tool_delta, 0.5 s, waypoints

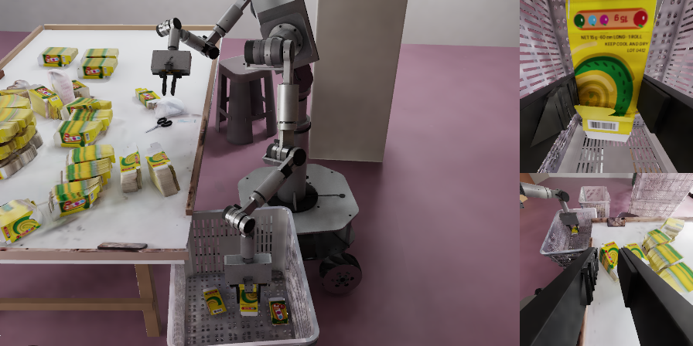R -339 873 1815, -4 57 -82, -100 0 5, 22. L -37 1294 1190, 0 100 -2, -100 0 -6, 54. Base. Camera 1178, 0 56 83, 100 0 0

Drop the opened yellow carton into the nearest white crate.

R500500500500500500499 L501485510500500500498 B500500500
